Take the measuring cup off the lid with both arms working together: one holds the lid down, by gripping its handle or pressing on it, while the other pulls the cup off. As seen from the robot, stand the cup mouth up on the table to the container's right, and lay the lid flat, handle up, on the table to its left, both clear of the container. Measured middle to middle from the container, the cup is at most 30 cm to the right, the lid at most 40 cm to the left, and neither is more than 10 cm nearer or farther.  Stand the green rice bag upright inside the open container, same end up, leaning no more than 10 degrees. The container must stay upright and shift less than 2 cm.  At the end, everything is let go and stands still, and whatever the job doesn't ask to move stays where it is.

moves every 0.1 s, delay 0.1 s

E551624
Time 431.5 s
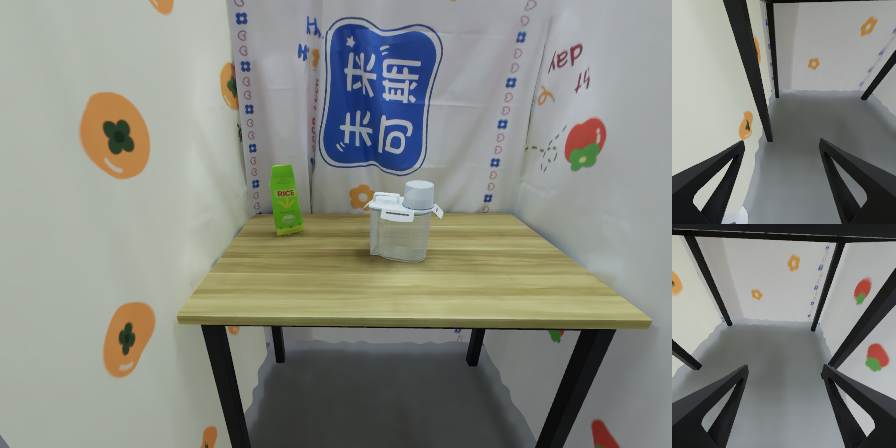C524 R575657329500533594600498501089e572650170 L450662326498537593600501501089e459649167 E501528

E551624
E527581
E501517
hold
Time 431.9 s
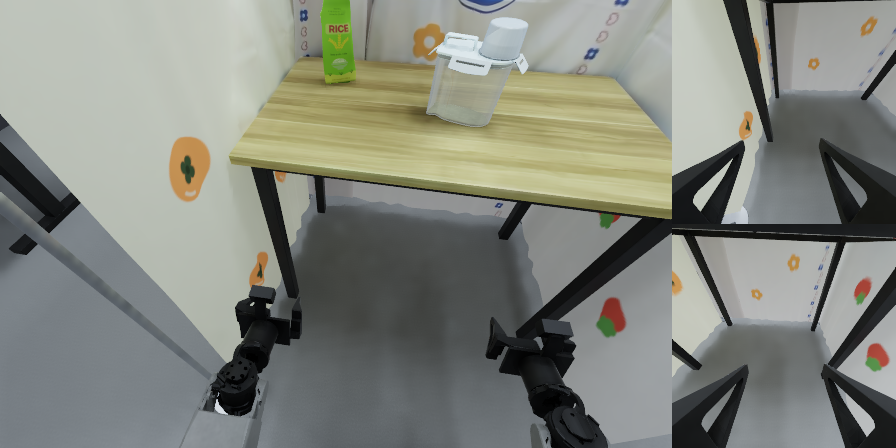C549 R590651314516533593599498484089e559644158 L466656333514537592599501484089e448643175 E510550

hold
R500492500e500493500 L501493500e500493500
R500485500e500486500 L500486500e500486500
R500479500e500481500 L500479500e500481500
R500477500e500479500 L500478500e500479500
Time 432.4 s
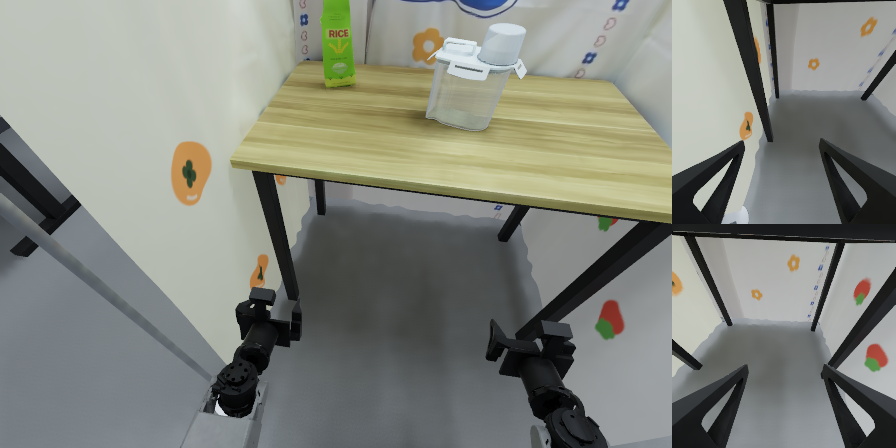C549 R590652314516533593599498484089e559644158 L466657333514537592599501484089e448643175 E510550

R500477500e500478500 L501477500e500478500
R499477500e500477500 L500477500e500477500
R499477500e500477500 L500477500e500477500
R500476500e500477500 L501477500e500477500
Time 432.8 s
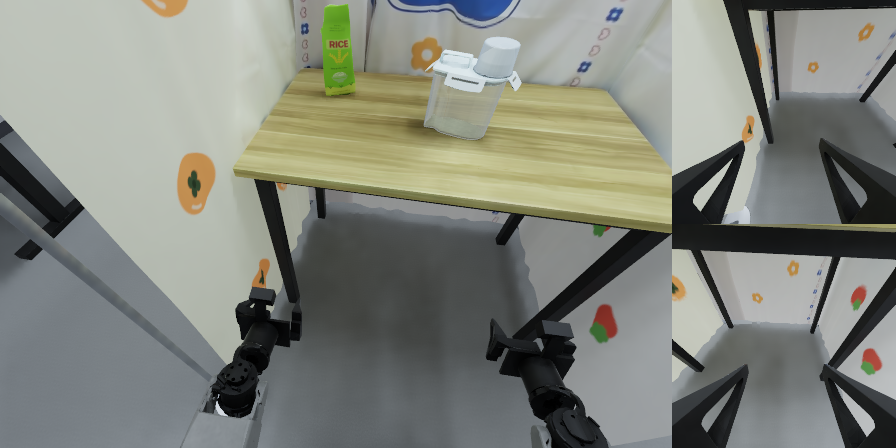C549 R590652314516533593599498484089e559644158 L466657333514537592599501484089e448643175 E510550

R500477500e500477500 L500477500e500477500
R500477500e500477500 L500477500e500477500
R500477500e500477500 L500477500e500477500
R500477500e500477500 L500477500e500477500
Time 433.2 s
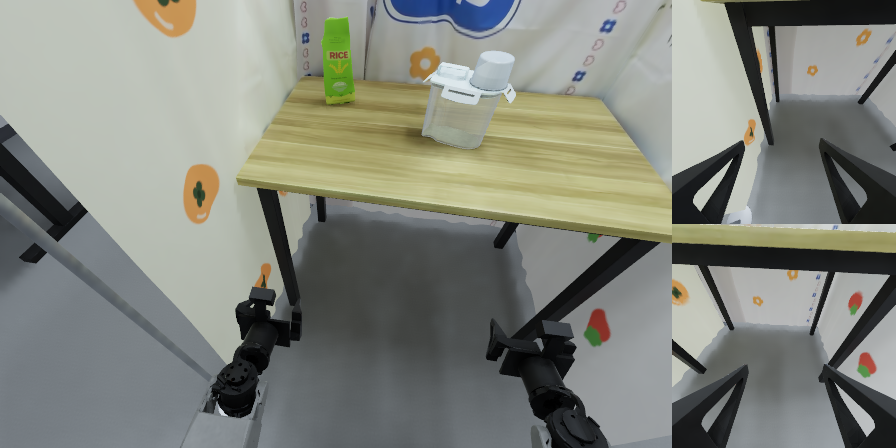C549 R590652314516533593599498484089e559644158 L466657333514537592599501484089e448643175 E510550

R500477500e500477500 L500477500e500477500
R500477500e500477500 L500477500e500477500
R500477500e500478500 L500477500e500477500
R500477500e500478500 L501477500e500477500
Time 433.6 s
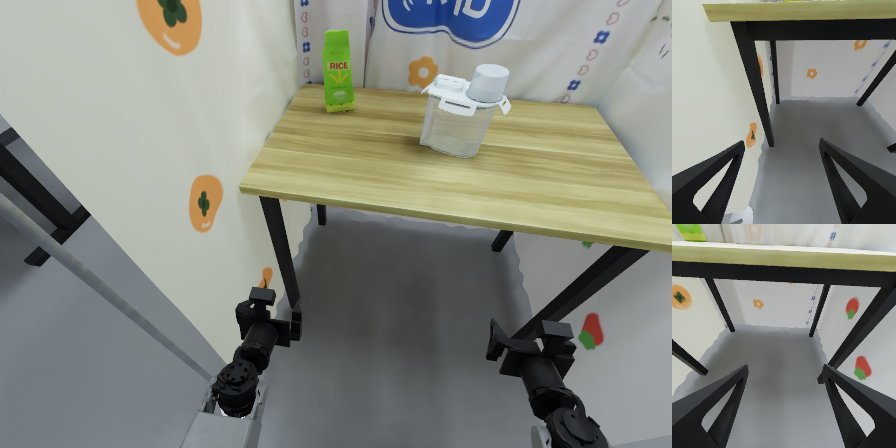C549 R590652314516533593599498484089e559644158 L466657333514537592599501484089e448643175 E510550

R500477500e500477500 L500477500e500477500
R500477500e500477500 L500477500e500477500
R500477500e500477500 L500477500e500477500
R500477500e500478500 L500477500e500477500
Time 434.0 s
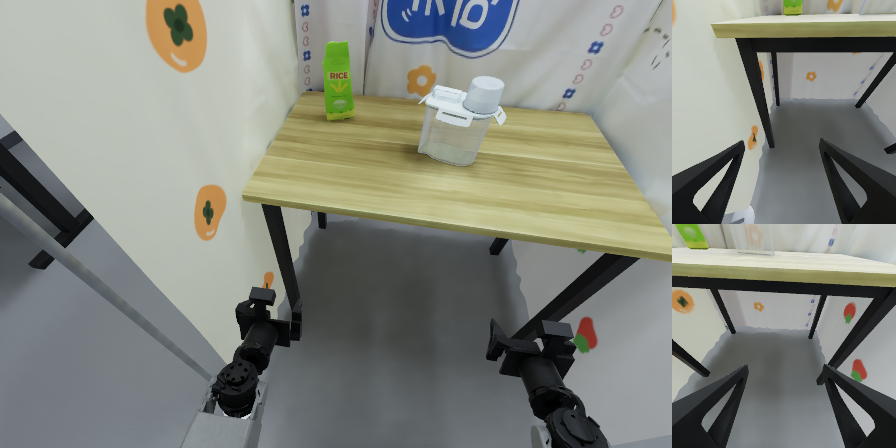C549 R590652314516533593599498484089e559644158 L466657333514537592599501484089e448643175 E510550

R500478500e500477500 L501477500e500477500
R500477500e500477500 L501477500e500477500
R500477500e500477500 L500477500e500477500
R500478500e500478500 L500477500e500478500
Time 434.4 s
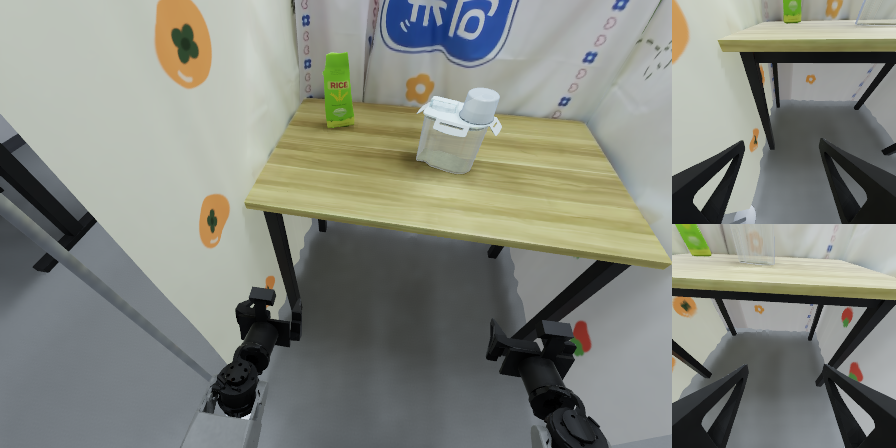C549 R590651314516533593599498484089e559644158 L466657333514537592599501484089e448643175 E510550

R500477500e500478500 L500477500e500478500
R500477500e500477500 L500477500e500477500
R500477500e500477500 L500477500e500477500
R500477500e500477500 L500477500e500477500
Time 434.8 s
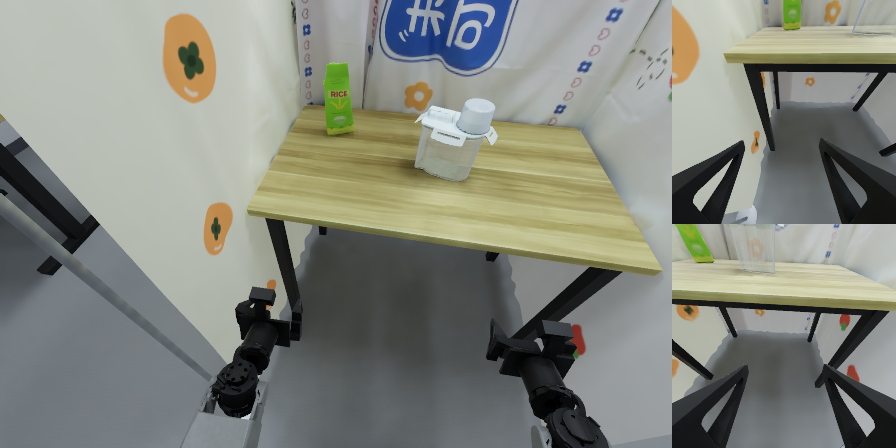C549 R590651314516533593599498484089e559644158 L466657333514537592599501484089e448643175 E510550

R500478500e500477500 L500477500e500477500
R500478500e500477500 L500477500e500477500
R500478500e500477500 L500477500e500477500
R500478500e500477500 L500477500e500477500
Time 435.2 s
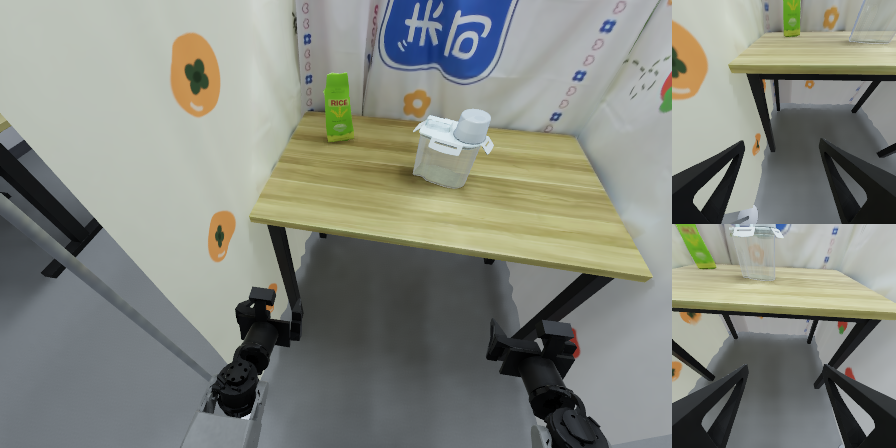C549 R590651314516533593599498484089e559644158 L466657333514537592599501484089e448643175 E510550

R500478500e500477500 L500477500e500477500
R500477500e500477500 L500478500e500477500
R500477500e500478500 L500477500e500477500
R500477500e500478500 L501477500e500477500
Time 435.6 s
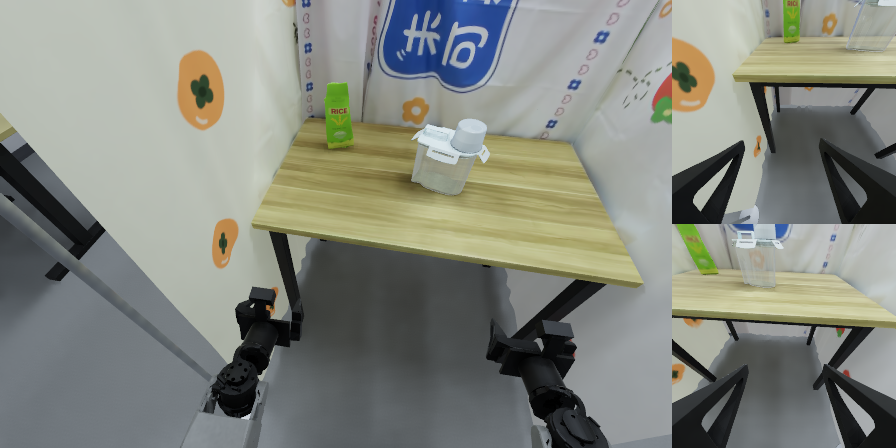C549 R590651314516533593599498484089e559644158 L466657333514537592599501484089e448643175 E510550

R500478500e500478500 L500478500e500477500
R500477500e500477500 L500477500e500477500
R500477500e500477500 L500477500e500477500
R500477500e500477500 L500477500e500477500
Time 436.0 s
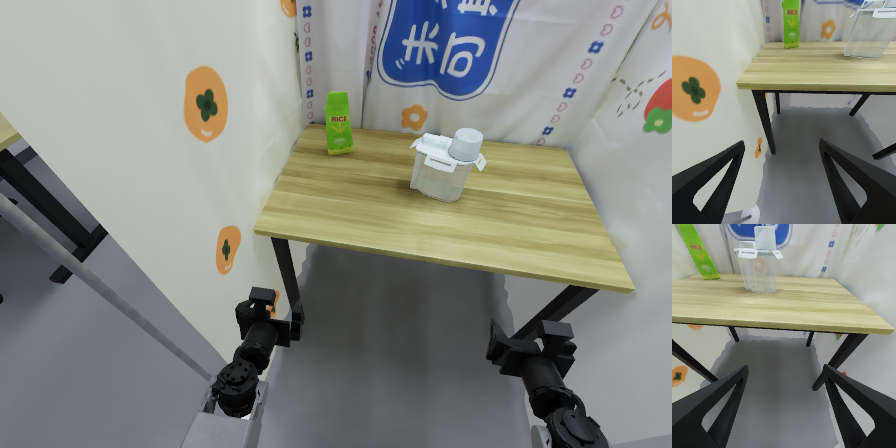C549 R590651314516533593599498484089e559644158 L466657333514537592599501484089e448643175 E510550

R500477500e500477500 L500477500e500477500
R500477500e500477500 L500477500e500477500
R500477500e500477500 L500477500e500477500
R500478500e500477500 L500477500e500478500
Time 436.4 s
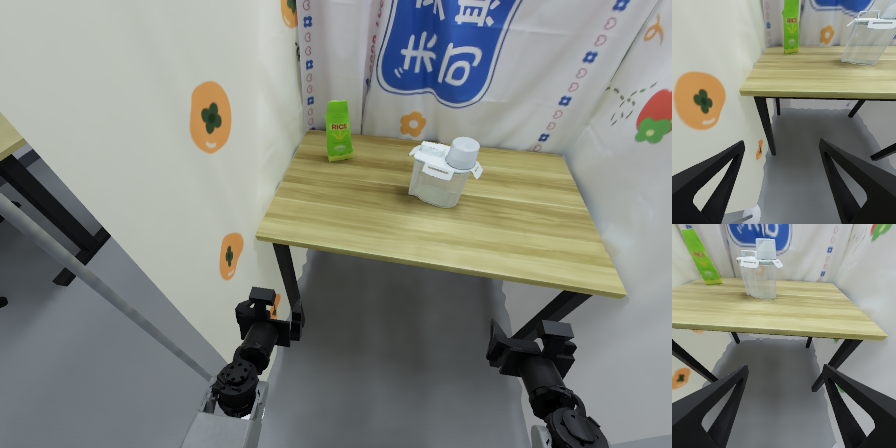C549 R590651314516533593599498484089e559644158 L466657333514537592599501484089e448643175 E510550

R500477500e500478500 L500478500e500478500
R500477500e500477500 L500477500e500477500
R500477500e500477500 L500477500e500477500
R500477500e500477500 L500477500e500477500
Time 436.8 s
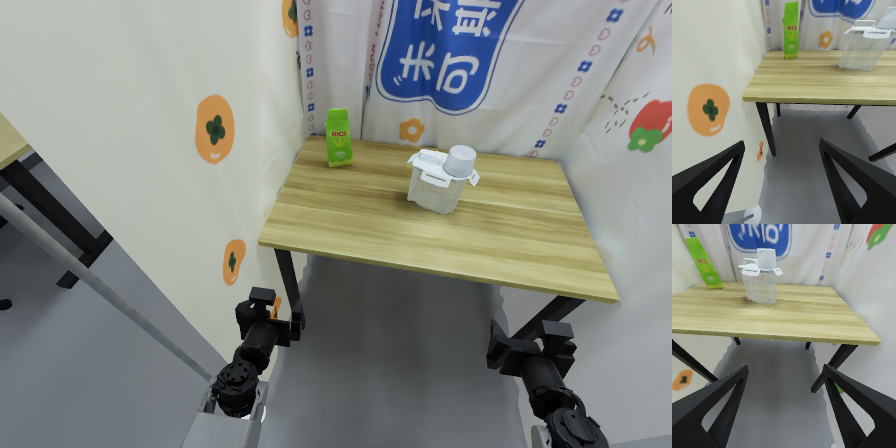C549 R590651314516533593599498484089e559644158 L466657333514537592599501484089e448643175 E510550

R500478500e500477500 L500478500e500477500
R501477500e500477500 L500477500e500477500
R500477500e500477500 L500477500e500477500
R500478500e500477500 L500477500e500477500
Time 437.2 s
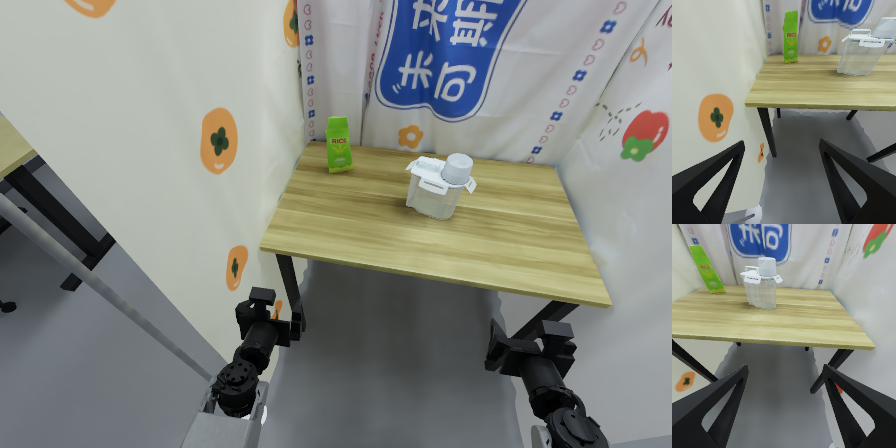C549 R590651314516533593599498484089e559644158 L466657333514537592599501484089e448643175 E510550

R500478500e500477500 L500477500e500478500
R500478500e500478500 L500477500e500478500
R500478500e500477500 L500477500e500477500
R500477500e500477500 L500478500e500477500
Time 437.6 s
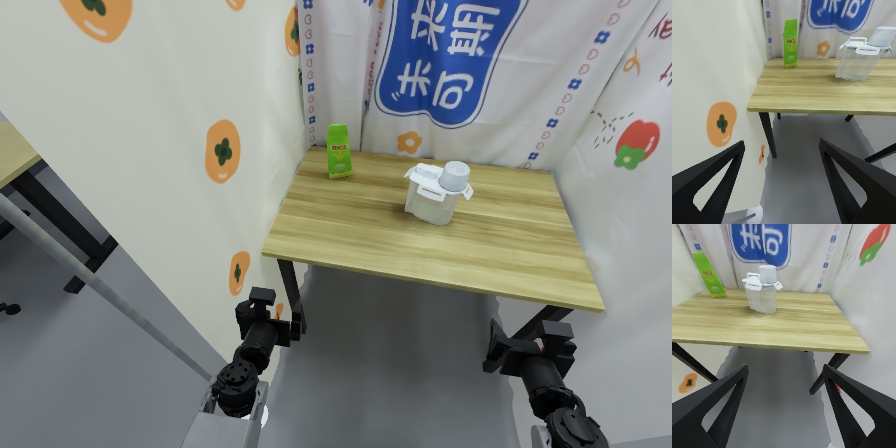C549 R590651314516533593599498484089e559644158 L466657333514537592599501484089e448643175 E510550

R500477500e500477500 L500477500e500477500
R499484500e500483500 L500484500e500483500
R499490500e500490500 L500491500e500490500
R500496500e500495499 L500496500e500496500
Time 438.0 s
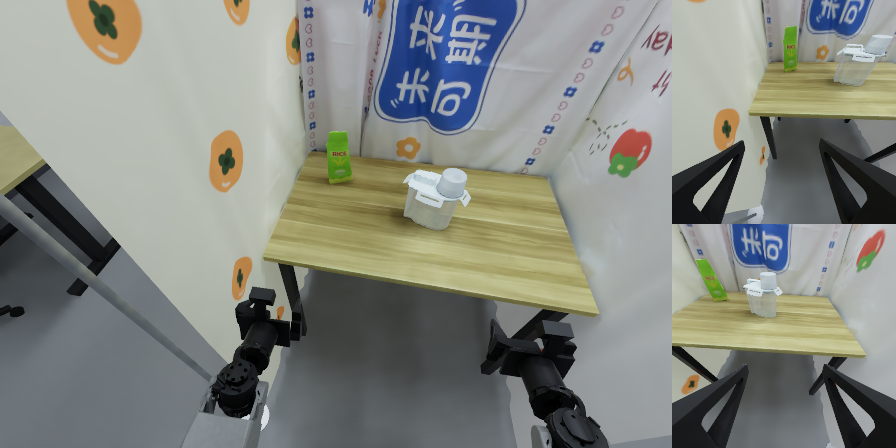C549 R590651314516533593599498484089e559644158 L466657333514537592599501484089e448643175 E510549

Re500497500 Le500497500
Re500497499 Le500498500
Re500497499 Le500498500
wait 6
B503499494
B507499488
B510498484
B512498481
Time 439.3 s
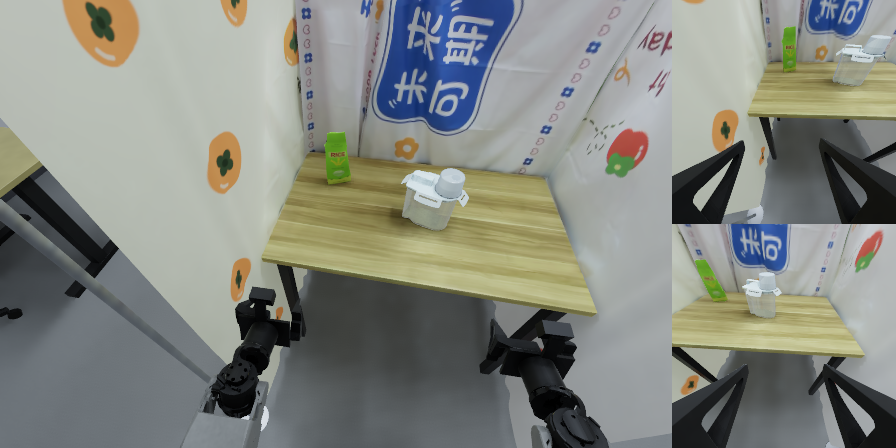C549 R589651314516533593599498484089e559644158 L466657333514537592599501484089e448643175 E510549

B513497481
B514497481
B514497481
B514497482
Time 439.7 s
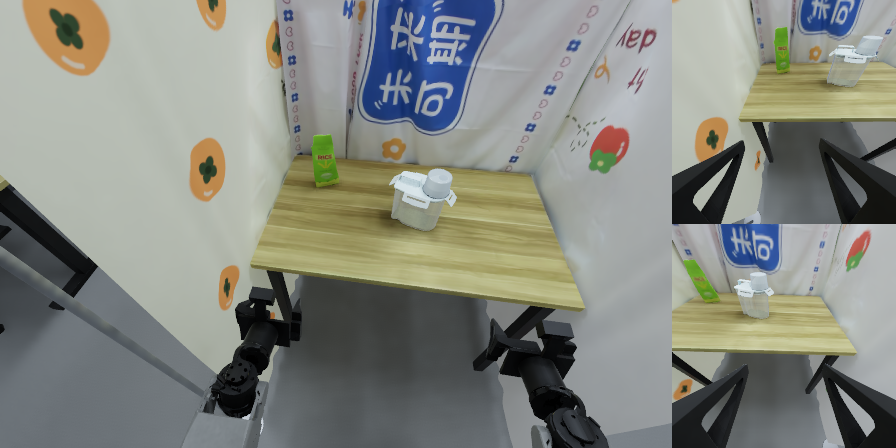C549 R589651314516533593599498484089e559644158 L466657333514537592599501484089e448643175 E510549

B514497482
B513497482
B513497481
B513497481
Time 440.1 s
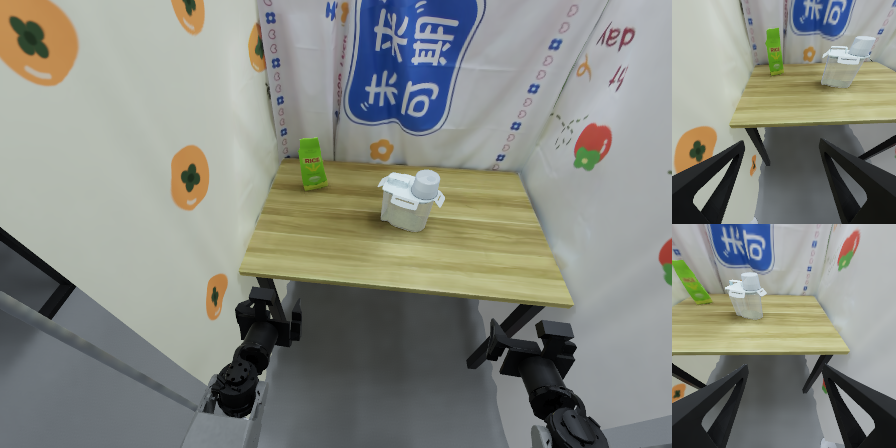C549 R589651314516533593599498484089e559644158 L466657333514537592599501484089e448643175 E510549

B513497481
B514497482
B514497482
B514497482
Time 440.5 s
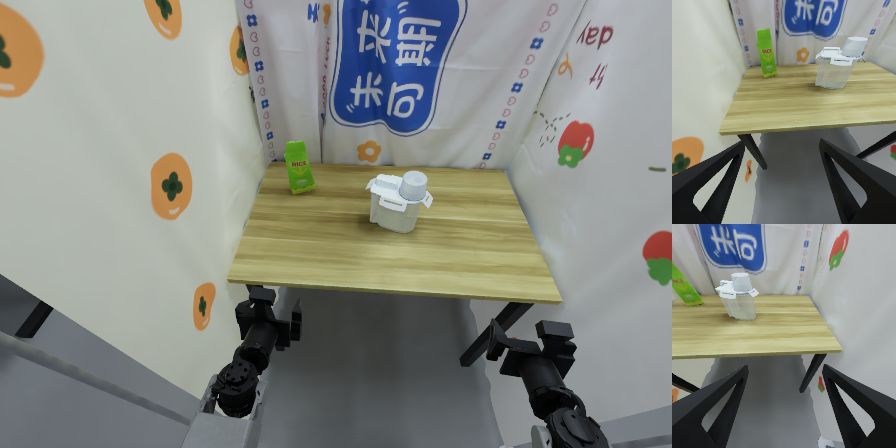C549 R589651314516533593599498484089e559644158 L466657333514537592599501484089e448643175 E510549

B514497482
B514497481
B513497481
B513497481
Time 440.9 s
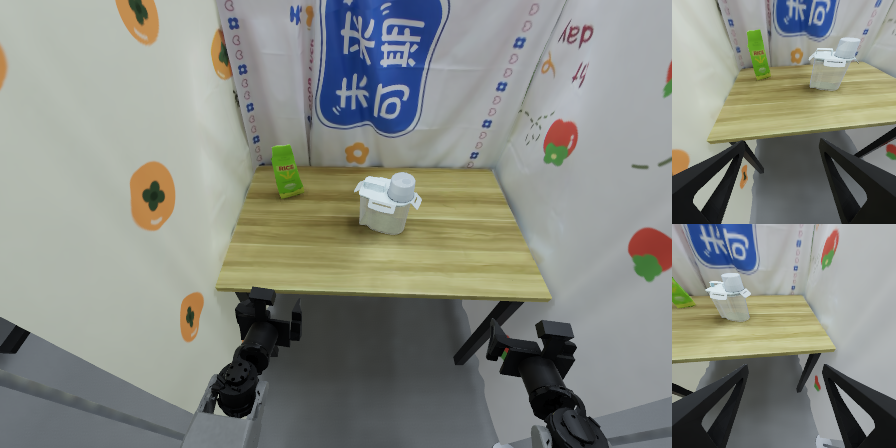C549 R589651314516533593599498484089e559644158 L466657333514537592599501484089e448643175 E510549

B513497481
B514497482
B514497482
B514497482
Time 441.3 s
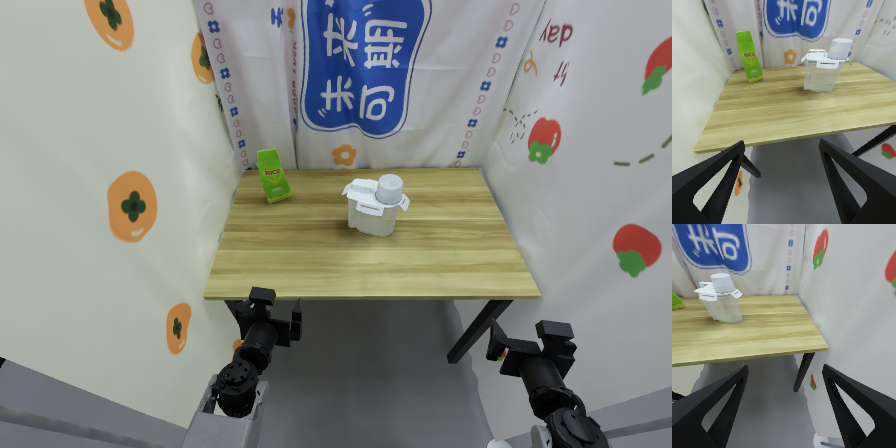C549 R589651314516533593599498484089e559644158 L466657333514537592599501484089e448643175 E510549

B514497481
B514497481
B514498481
B513498481
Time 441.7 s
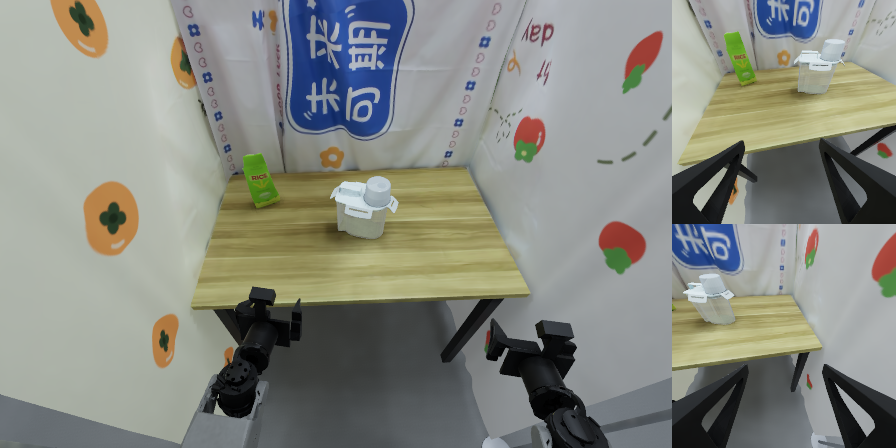C549 R589651314516533593599498484089e559644158 L466657333514537592599501484089e448643175 E510549

B513498482
B513497482
B514497482
B514497482
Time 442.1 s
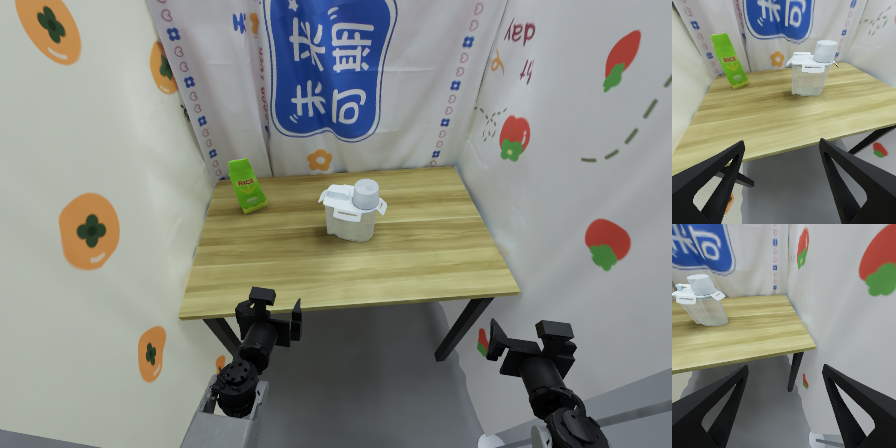C549 R589651314516533593599498484089e559644158 L466657333514537592599501484089e448643175 E510549

B514497481
B514497481
B514497481
B514497482
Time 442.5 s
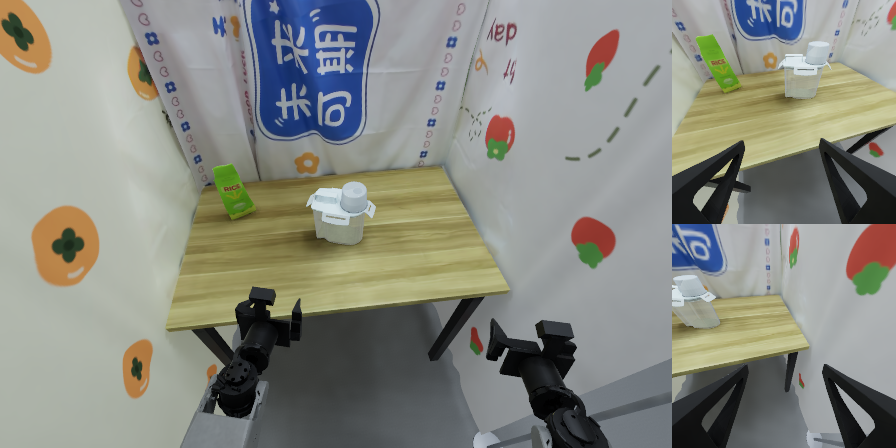C549 R589651314516533593599498484089e559644158 L466657333514537592599501484089e448643175 E510549

B514497482
B513497482
B513498482
B513498481
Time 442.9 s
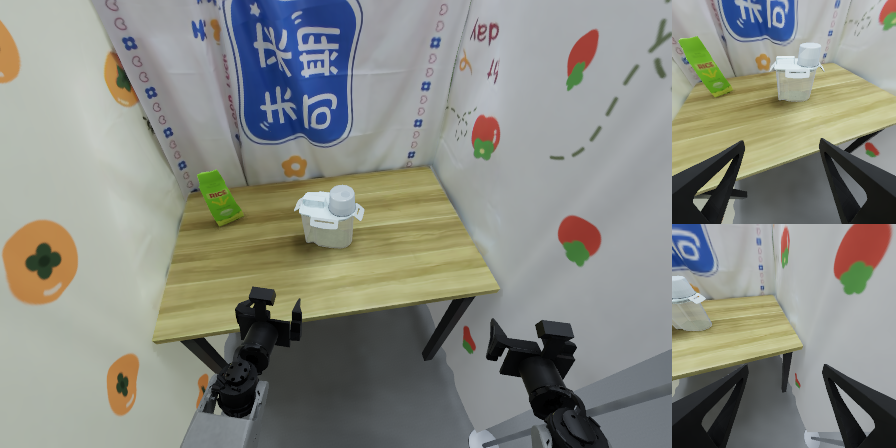C549 R589651314516533593599498484089e559644158 L466657333514537592599501484089e448643175 E510549

B510498487
B507499493
hold
hold
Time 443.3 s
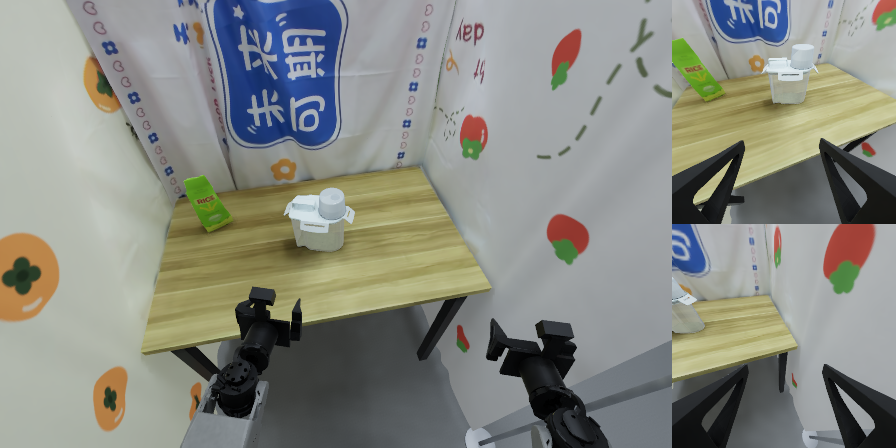C549 R589651314516533593599498484089e560644158 L466657333514537592599501484089e448643175 E510549

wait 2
R496498503500499495500 L500497505501502500500
R492498506500498491500 L500496509501504500500
R482498515501495481500 L500493522504510500500
R477497522502493472500 L499491533505514501500
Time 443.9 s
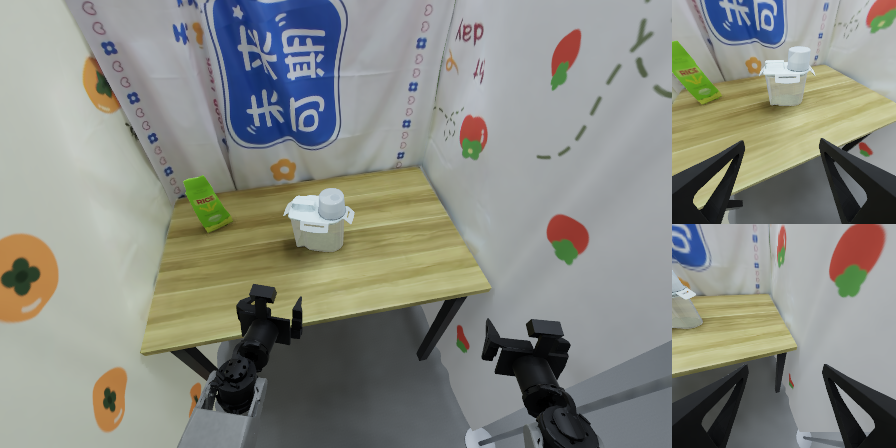C549 R587652316518532593598488486089e562644158 L467656335519535592598501480089e445644178 E510549

R472496526503491468500 L497489544507517503491
R473495527503492467500 L498484549508519502491
R474496527502492466500 L498484551508520502490
R473496528502491466500 L496484552508519502495
